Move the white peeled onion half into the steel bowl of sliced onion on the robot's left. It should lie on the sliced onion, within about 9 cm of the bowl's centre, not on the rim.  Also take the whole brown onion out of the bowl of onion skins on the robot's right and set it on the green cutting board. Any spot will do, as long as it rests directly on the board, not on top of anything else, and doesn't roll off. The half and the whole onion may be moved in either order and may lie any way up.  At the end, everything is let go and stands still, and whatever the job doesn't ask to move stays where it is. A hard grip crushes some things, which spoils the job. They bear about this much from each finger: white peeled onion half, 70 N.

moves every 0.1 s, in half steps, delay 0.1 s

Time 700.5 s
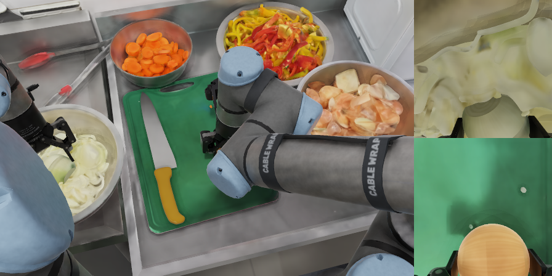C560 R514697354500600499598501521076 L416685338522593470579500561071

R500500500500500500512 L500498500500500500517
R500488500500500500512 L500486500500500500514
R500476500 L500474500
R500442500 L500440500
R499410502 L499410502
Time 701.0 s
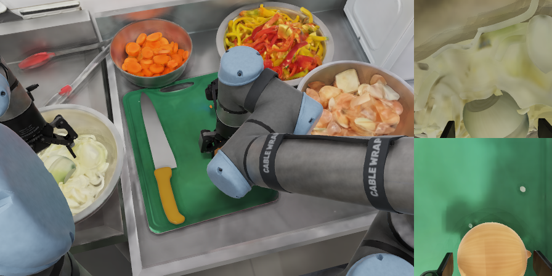C560 R514696354500600499598500522087 L416684338523593470579500561088

R499380502 L499380502
R499358502 L499360502
R500360500 L499364502
R500370500 L499372502
R500398500 L500402500
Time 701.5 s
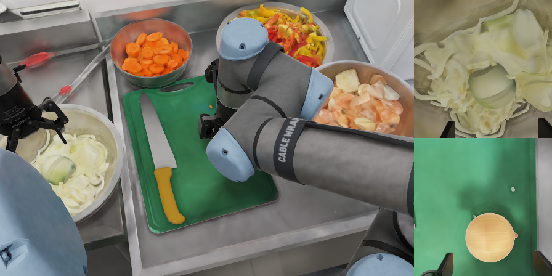C560 R514677354500600499598500522087 L416666338523593470579500561088

R500426500 L500428500
R500452500 L500454500
R500472500 L499474502
R500484500 L499486502
R500490500 L499492502
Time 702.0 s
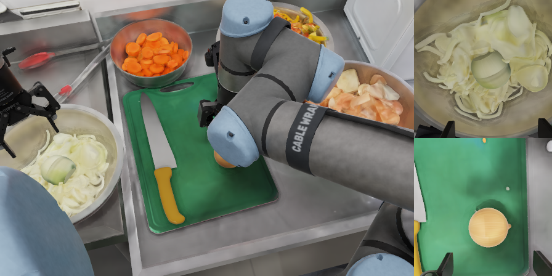C560 R514669354500600499598500522087 L416657338523593470579500561088

R499494502 L499496502
R499496502
hold
hold
hold
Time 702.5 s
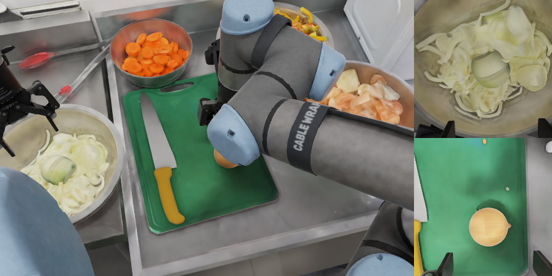C560 R514668354500600499598500522087 L416657338522593470579500561088

hold
hold
hold
hold
hold
